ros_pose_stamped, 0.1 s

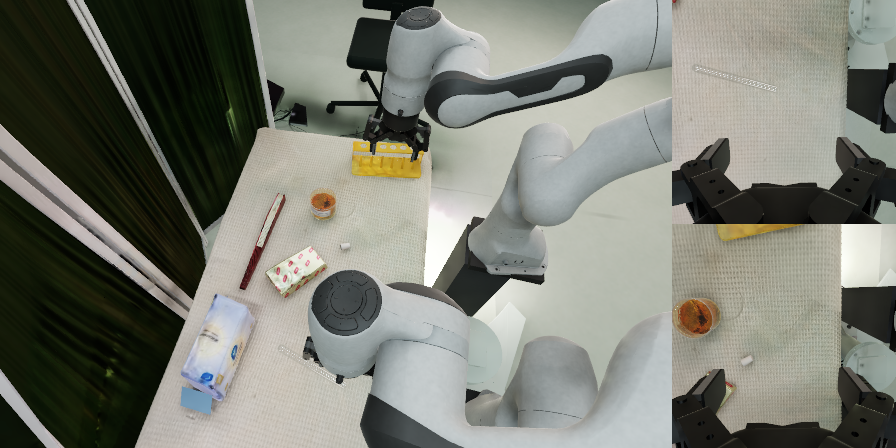R 334 -248 321, 0 0 -100, -100 0 0, 85. L 328 243 313, -4 -1 -100, -100 -1 4, 85. Camera 319 378 1002, 12 -51 -85, -97 -24 0
right_pose: {position: {x: 0.3339, y: -0.2476, z: 0.3207}, orientation: {x: 0.706, y: -0.709, z: -0.001, w: 0.000}}
right_gripper: {position: 0.0849}
left_pose: {position: {x: 0.3281, y: 0.2429, z: 0.3134}, orientation: {x: 0.711, y: -0.703, z: -0.008, w: 0.017}}
left_gripper: {position: 0.0850}

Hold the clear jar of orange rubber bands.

right_pose: {position: {x: 0.3348, y: -0.2549, z: 0.3155}, orientation: {x: 0.692, y: -0.722, z: -0.001, w: 0.000}}
right_gripper: {position: 0.0640}
left_pose: {position: {x: 0.3325, y: 0.2320, z: 0.3065}, orientation: {x: 0.714, y: -0.700, z: 0.004, w: 0.026}}
